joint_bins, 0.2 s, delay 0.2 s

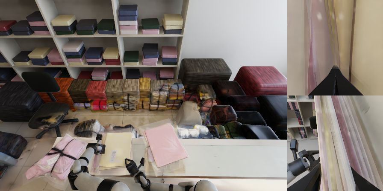R joints -11 8 -79 -81 113 -36 -6, 373 210 79, 73 63 -27, -20 -18 -96, 34. L joints -44 53 -61 -62 77 31 0, 466 431 66, 38 3 -92, 3 -100 -2, 0. Camera -52 53 1212, 71 3 -71, 3 -100 -2

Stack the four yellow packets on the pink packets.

130 130 128 126 126 128 119 61 121 138 125 120 132 133 126 0
